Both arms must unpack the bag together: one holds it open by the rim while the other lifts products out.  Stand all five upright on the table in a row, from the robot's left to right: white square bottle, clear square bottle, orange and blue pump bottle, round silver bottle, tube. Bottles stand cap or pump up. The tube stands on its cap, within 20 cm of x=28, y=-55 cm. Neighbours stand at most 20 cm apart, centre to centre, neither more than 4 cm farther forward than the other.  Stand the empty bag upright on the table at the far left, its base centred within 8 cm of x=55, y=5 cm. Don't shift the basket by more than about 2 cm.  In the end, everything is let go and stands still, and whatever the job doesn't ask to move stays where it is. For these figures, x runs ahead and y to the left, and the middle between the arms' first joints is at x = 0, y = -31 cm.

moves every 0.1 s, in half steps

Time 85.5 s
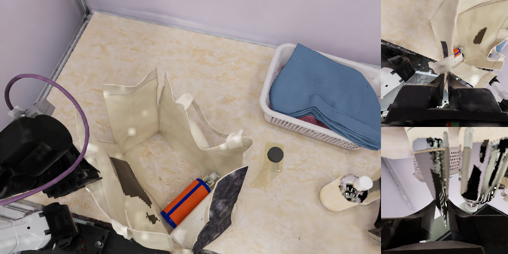C562 R618671302472529592404489474031 L455635295525585546583457534006

R500508498
R500508498
R500508498
R500508498
R500506498
R500506500
R500506500
R500506500
R500506500
R500506500
R500506500
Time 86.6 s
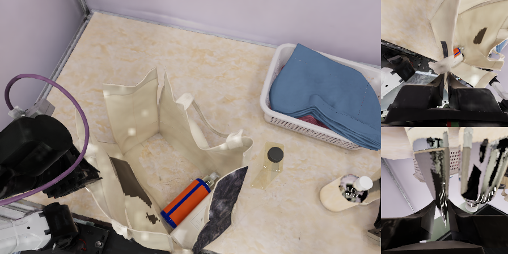C562 R618671302472529592404488474031 L455635295525585546583457534006

R500504500
R500506500
R500504500
R500504500498500499531
R500504500498500499531
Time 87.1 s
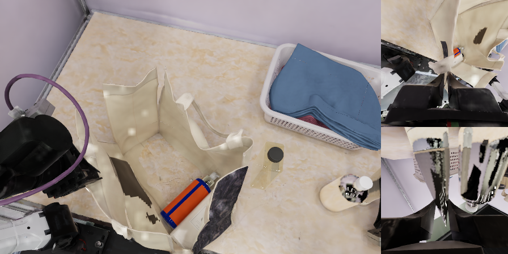C562 R618672302472530591404488475044 L455635295525585546583457534006

R502504500498500499529
R502496501
R502490501505498497500
R504490501505498497500
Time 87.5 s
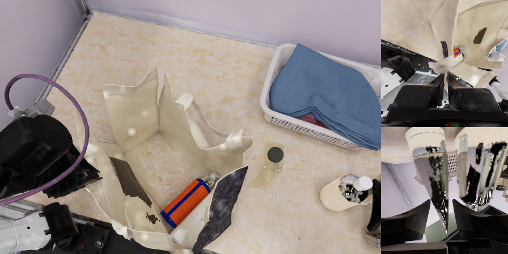C562 R618673301472532591404486475060 L455635295525585546583457534006

R502490501505498497500
R504490501505498497500
R504490501505498497500
R507482494505502497500
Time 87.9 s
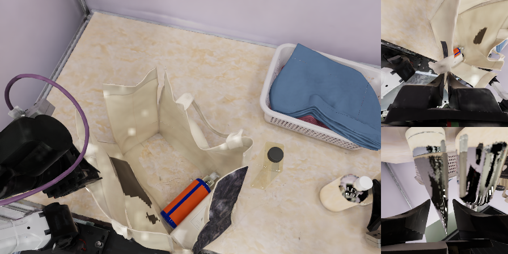C562 R618673301472532591404487475060 L455635295525585546583457534006

R510474483505508497500
R517448461502518493500
R522422439501528489500
R516382440489522455500
